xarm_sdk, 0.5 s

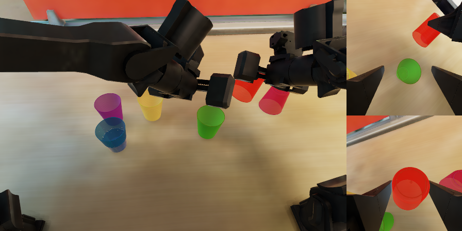R 324 -240 154, 74 16 -65, -4 -96 -28, 57. L 257 -84 158, 42 -55 -73, -53 -80 29, 86. Camera -55 -1 465, 63 -3 -77, -5 -100 0
right.set_servo_cartesian([323.7, -240.4, 153.9, -157.0, -44.7, -19.2])
right.set_gripper_position(564)
left.set_servo_cartesian([256.7, -83.5, 157.8, 158.2, -38.4, -19.7])
left.set_gripper_position(848)

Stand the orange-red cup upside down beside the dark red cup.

right.set_servo_cartesian([326.8, -250.7, 131.6, -172.6, -48.2, -4.4])
right.set_gripper_position(502)
left.set_servo_cartesian([243.1, -89.2, 136.9, 172.4, -40.5, -33.7])
left.set_gripper_position(850)
